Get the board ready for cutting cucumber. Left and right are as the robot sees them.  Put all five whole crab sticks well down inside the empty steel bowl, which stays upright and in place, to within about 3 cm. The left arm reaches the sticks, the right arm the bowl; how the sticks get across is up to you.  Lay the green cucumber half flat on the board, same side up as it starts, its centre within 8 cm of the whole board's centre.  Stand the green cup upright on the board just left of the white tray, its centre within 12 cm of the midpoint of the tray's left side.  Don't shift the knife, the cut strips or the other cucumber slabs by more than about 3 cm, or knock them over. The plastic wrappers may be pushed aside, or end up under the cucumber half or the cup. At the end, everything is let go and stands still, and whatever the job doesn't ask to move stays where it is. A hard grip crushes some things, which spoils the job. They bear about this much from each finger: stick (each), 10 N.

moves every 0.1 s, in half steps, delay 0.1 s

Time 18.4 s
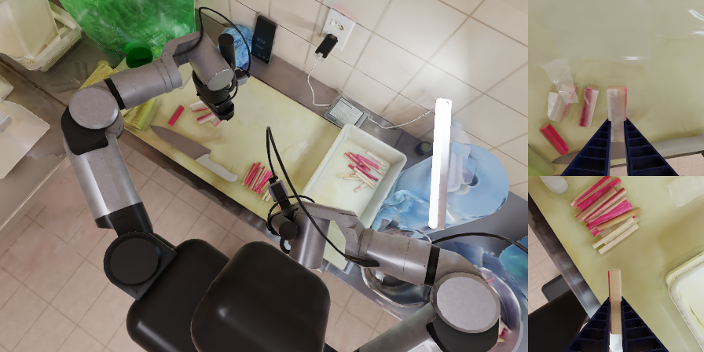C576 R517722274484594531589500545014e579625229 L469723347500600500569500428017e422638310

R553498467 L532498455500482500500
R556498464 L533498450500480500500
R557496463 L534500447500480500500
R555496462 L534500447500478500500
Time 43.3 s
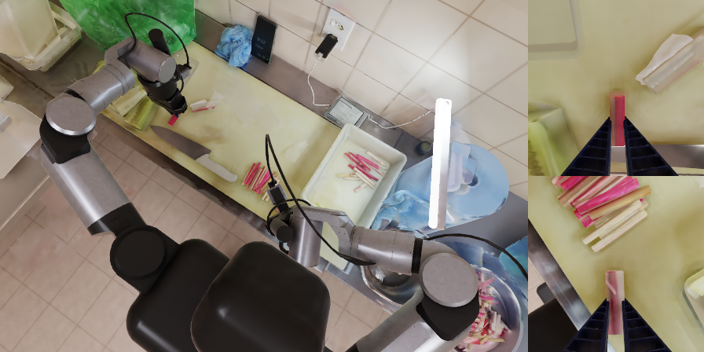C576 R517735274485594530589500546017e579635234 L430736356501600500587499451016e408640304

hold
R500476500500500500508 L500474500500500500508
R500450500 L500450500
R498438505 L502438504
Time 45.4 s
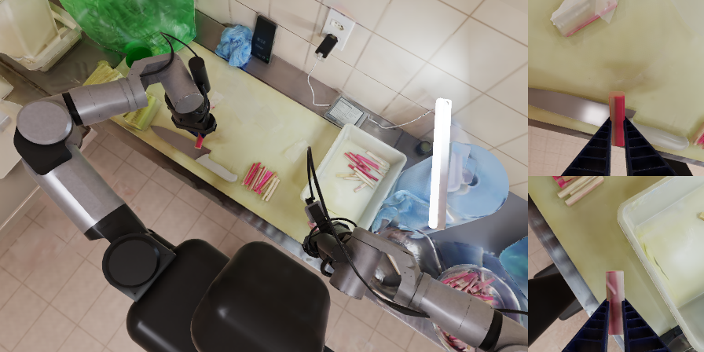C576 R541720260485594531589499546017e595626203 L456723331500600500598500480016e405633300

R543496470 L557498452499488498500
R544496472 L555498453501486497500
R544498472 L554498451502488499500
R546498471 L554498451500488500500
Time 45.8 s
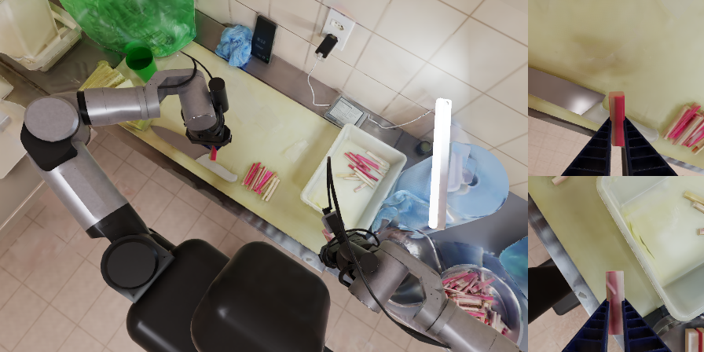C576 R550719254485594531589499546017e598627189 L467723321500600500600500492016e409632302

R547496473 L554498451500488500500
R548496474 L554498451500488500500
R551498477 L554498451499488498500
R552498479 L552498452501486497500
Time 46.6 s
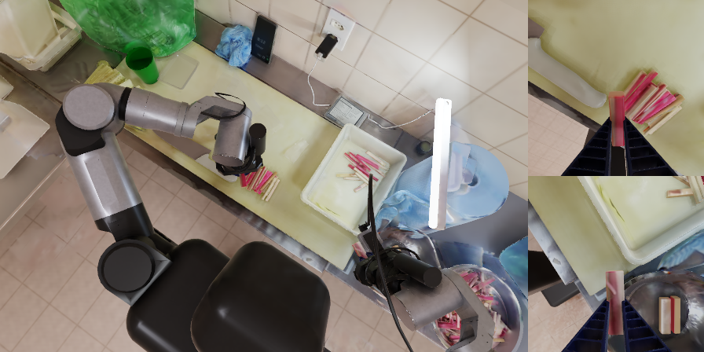C576 R571717245484594530588500547017e596628166 L488723301500600500599500516016e426632309

R556498486 L553498449499488498500
R556498486 L552496452499488498500
R556502486 L552496452500486500500
R555508484 L554498451502486499500
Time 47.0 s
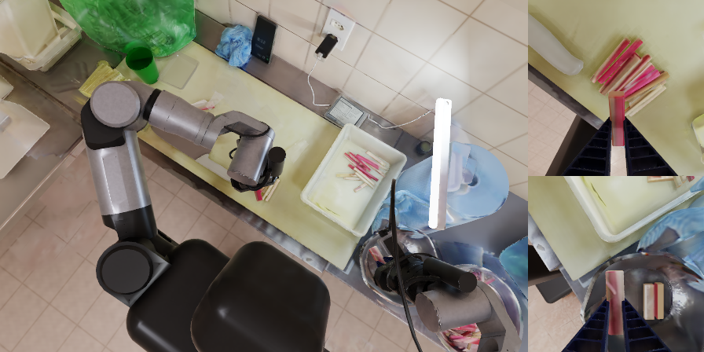C576 R582717242484594530588500547017e595629161 L499723290500600500596500527016e439631310

R551520486 L555498453501486497500
R546530489 L555498453499486498500
R534542492 L556502455500484500500
R523548493 L552506456502484499500
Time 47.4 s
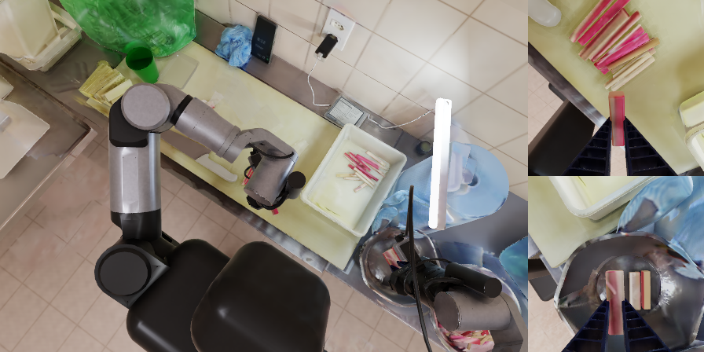C576 R592721239485594531589499546017e594630159 L509723280500600500593500538016e452631309

R513532494 L531504473501490497500
R508528498 L520518486
R507530501 L518530487500496500500
R505532497 L514532484
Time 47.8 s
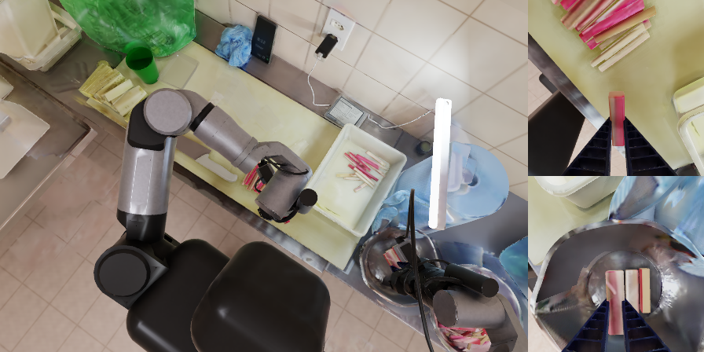C576 R594728239485594531589500546017e595631161 L516726274501600501590499544016e461632308

R506522499 L512522492
R504516500 L505520497
R504514500 L502520499
R502514499 L502518499
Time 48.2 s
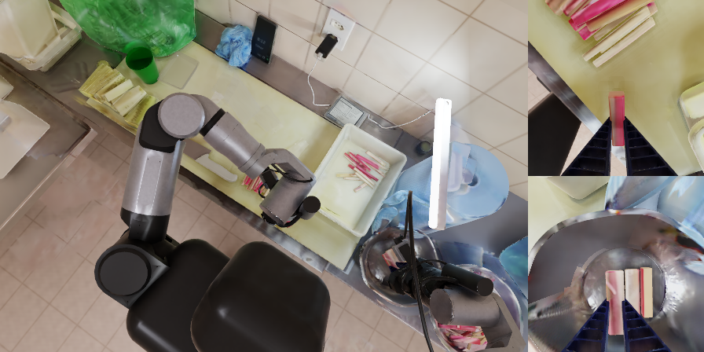C576 R595733238484594530589500546017e596632163 L518731273500600501590499544016e465635307

R502512499 L503514501
R502510499 L503512501
R504508500 L502510499
R503508501 L502510499
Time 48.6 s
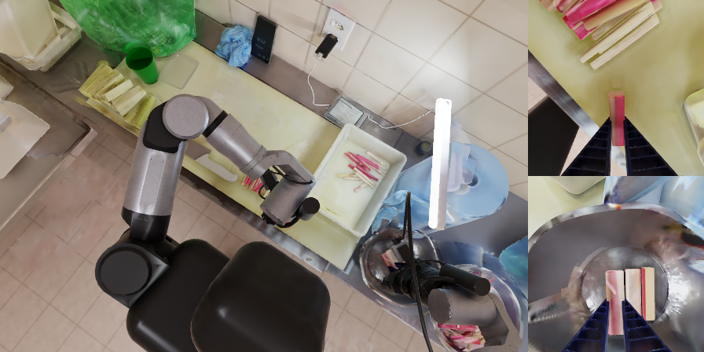C576 R595735238484594530589500546017e597632164 L518733273500600501590499544016e466636307

R503508501 L501512502
R502508499 L501510502
R502504499 L500504500
hold
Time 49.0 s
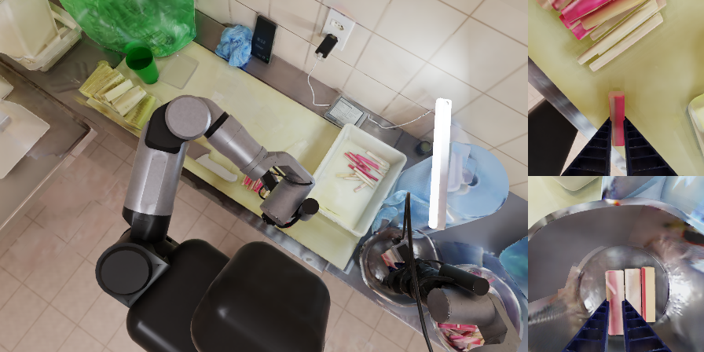C576 R596736238484594530589500546017e597633164 L518735273500600501590500545016e466637308

hold
hold
R501500502500500500515 L502502499500498500516
R501500502500500500515 L502502499500498500516
R501500502500500500508 L501500502500500500509
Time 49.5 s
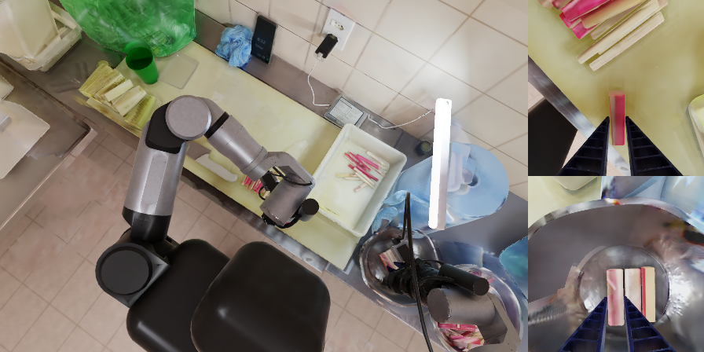C576 R596736238485594530589500546027e597633164 L518735272500600501589500545027e466637307

hold
hold
hold
R497482499 L500478500
R494464501 L499454498
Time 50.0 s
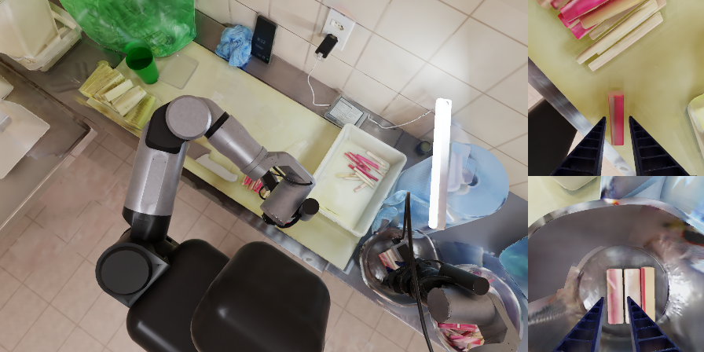C576 R596736238484594530589500545031e597632164 L518735273500600500589500545031e465636307

R491450504 L497438508501500497500
R488444504 L488436517499498498500
R485442505 L475456535500486500500
R479444508 L466476548502478499500
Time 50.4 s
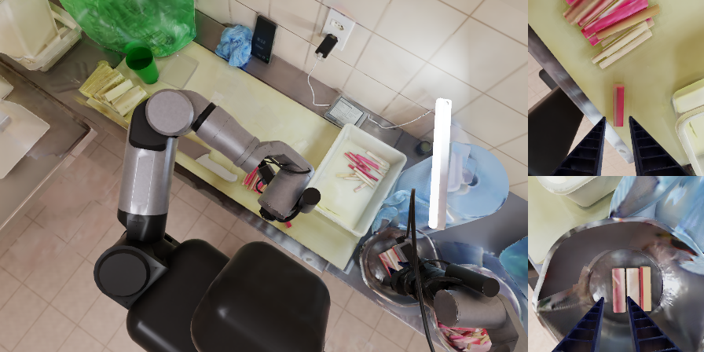C576 R594726238484594530589500545031e595631161 L516723276500600500587500549031e459631308

R465456511 L457492553500476500500
R455466513 L455502553500476500500
R446480513 L455504553501478502500
R445490516 L458504554499478503500
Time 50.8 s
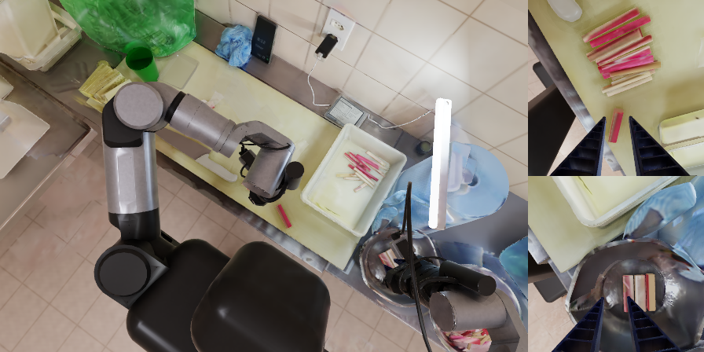C576 R585717241485594530590500544031e595629161 L507721289501600501576499565031e445630310

R443498515 L458504554498478501500
R442500518 L457504557500476500500
R441502516 L459504556500476500500
R441502516 L459502558500478500500
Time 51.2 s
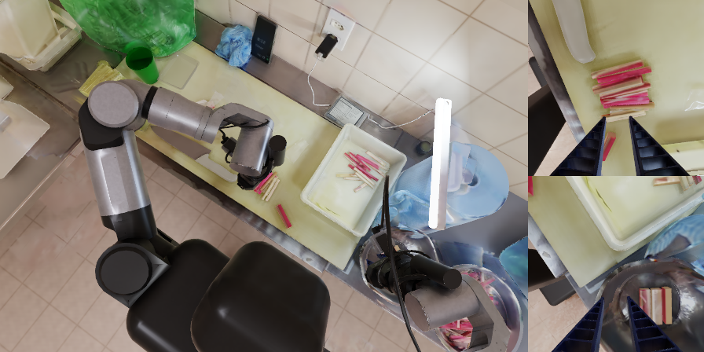C576 R575717244485594530590500544031e596629165 L499722299500600500566500575031e435630310

R442502518 L459502558500476500500
R444502521 L459504556500476500500
R446502522 L457504557500478500500
R446504522 L457504557500476500500
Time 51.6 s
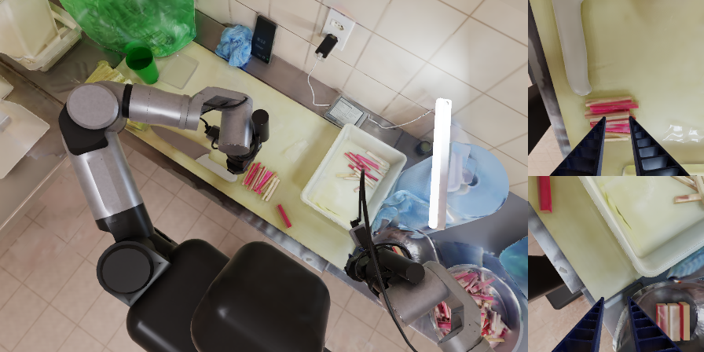C576 R563718248485594530590500544031e597628174 L490723311501600501552499585031e426631308

R445504525 L459502556500476500500
R446504527 L459502556500476500500
R449506527 L457504557500476500500
R450506529 L457504557499476503500
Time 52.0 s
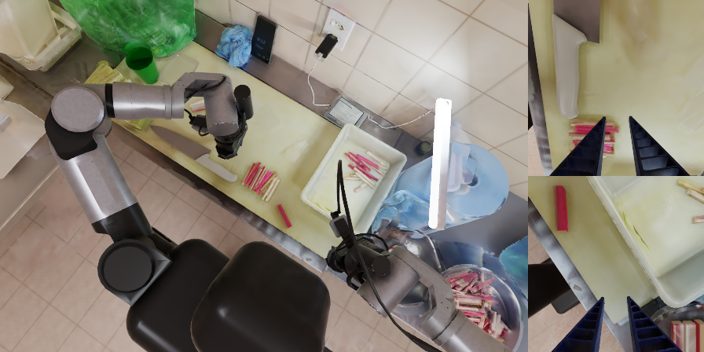C576 R552719253485594530590500545031e598627187 L482723323501600501536499593031e419632307

R448506530 L457502557499476503500
R452504533 L458502559500476500500
R452504533 L458504559500476500500
R453506532 L457504557500476500500
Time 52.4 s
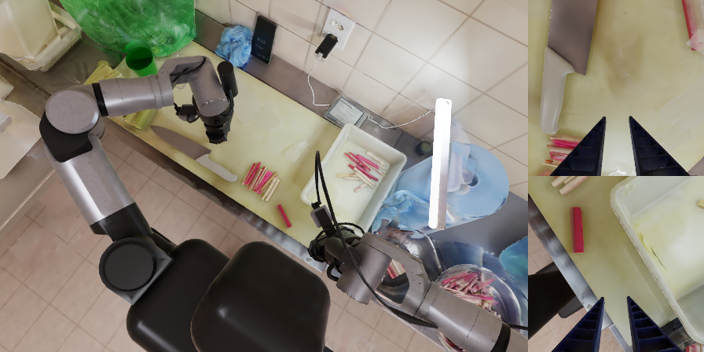C576 R541721259484594530589501545031e595627202 L473724335500600500520500598031e416633306

R452506530 L457502557500476500500
R453506532 L457502557500476500500
R453504532 L458502559500476500500
R455504531 L459504556500478500500
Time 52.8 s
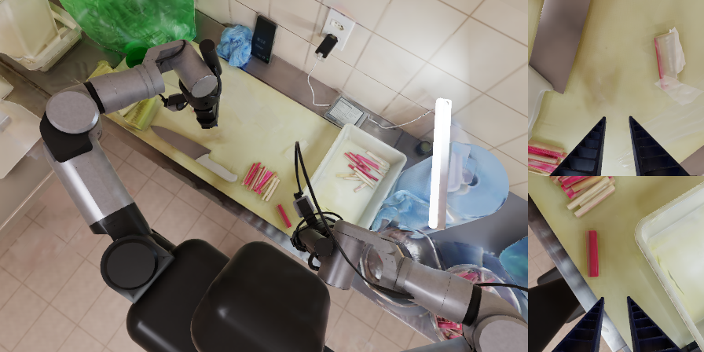C576 R531723265484594530589501545031e590627215 L465724348500600501502499600031e415634306

R472502520 L474502533500486500500
R478502518 L478502527499488503500
R476502519 L479502530498488501500
R476502519 L477502531500488500500
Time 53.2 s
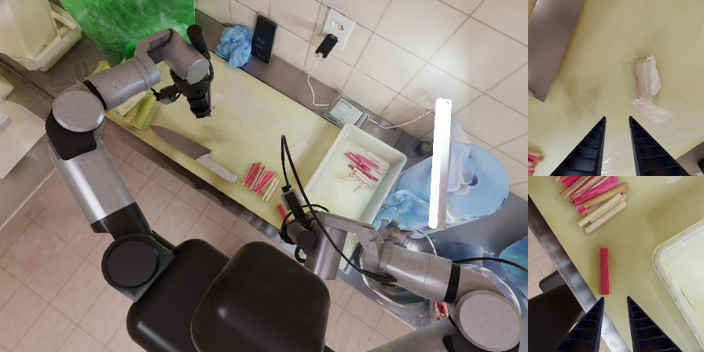C576 R524724269484594530589501545031e586628223 L459725356500600500491500600031e416636307

R483500515 L482502522500490500500
R486500512 L486502516500492500500
R487500511 L487502515500494500500
R491500509 L490500512500494500500
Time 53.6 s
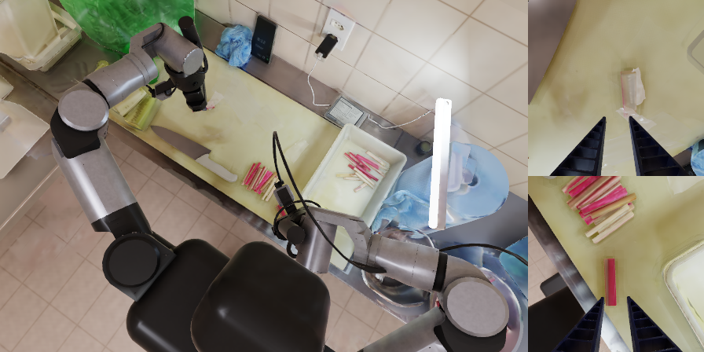C576 R520724272484594530589501546031e582629227 L455725360500600501484499599031e417637307

R493500508 L494500510
R495500507 L493502508498496501500
R495498507 L495502507
R495498507 L495500507500498500500
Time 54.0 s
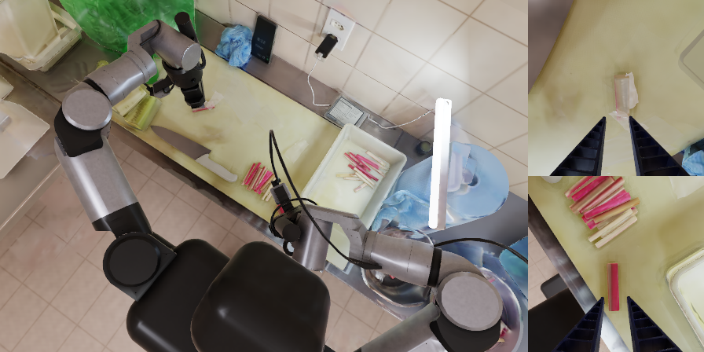C576 R518725273484594530589500546031e581629229 L454725363500600500481500598031e418638308

R494500505 L495500507500496500500
R496500504 L494500505
hold
hold
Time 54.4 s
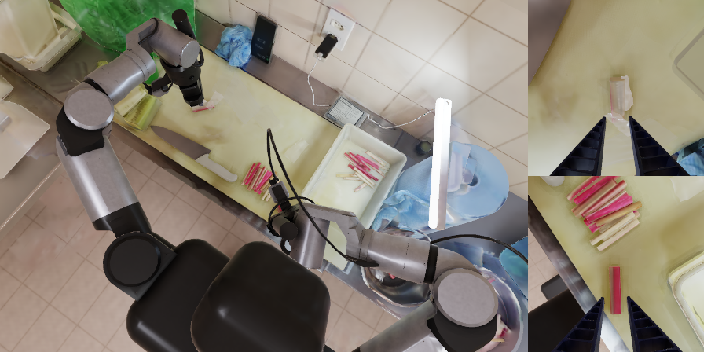C576 R517725273484594530589500546031e580629231 L452725364500600501479499598031e418638308

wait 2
R498520501 L499522498
R498542501 L495544498
R500554496 L495552498
R500552496 L499548498
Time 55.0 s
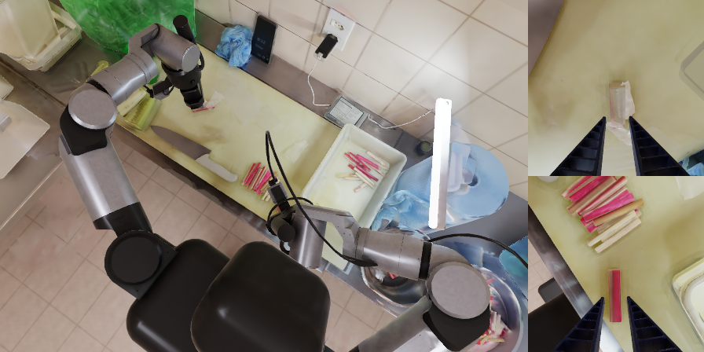C576 R517730274485594531589500546031e579632232 L452731364500600500479500598031e418640309

R500530496498500501495 L500528500500500500495
R500510496498500501495 L498508501500500500495
R500502500500500500495 L501498502500500500495
R500502500500500500495 L501500502500500500495
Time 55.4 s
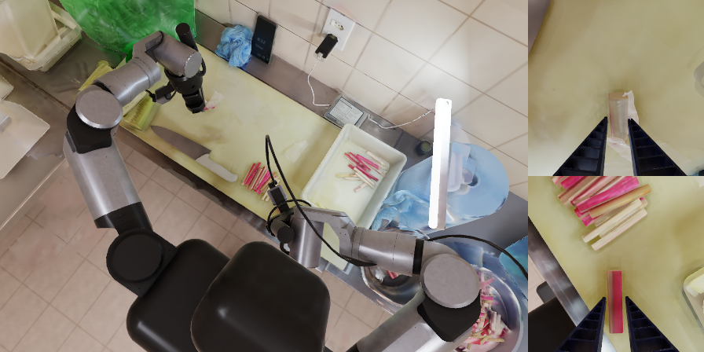C576 R517735274484594530589500546026e579635234 L452736364500600500479500598027e419642309

R500500500498500501495 L503500501500500500495
R500500500498500501495 L502500499500500500495
R500500500501500502495 L500500500500500500495
R500500500500500500495 L500500500500500500495
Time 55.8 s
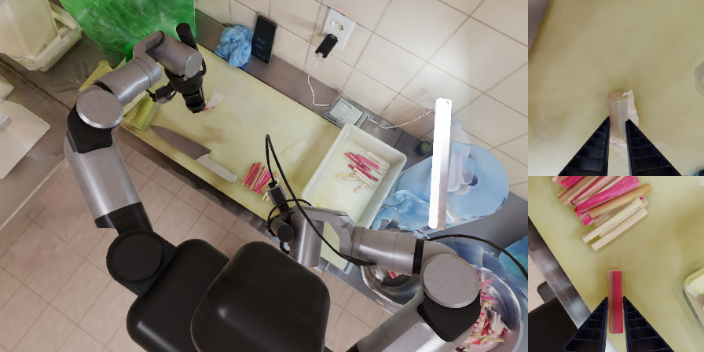C576 R517735274484594530589500546019e579635234 L452736364500600500479500598020e419642309

R500502496500500500495 L500500500500500500495
R500500500500500500495
hold
hold
